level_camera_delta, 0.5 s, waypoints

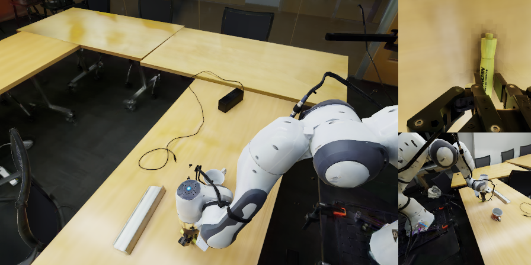R -42 957 388, 0 100 -1, -59 -1 -80, 22. Camera 976, -1 70 71, 100 2 0

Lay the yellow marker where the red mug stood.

R499501501501501500479
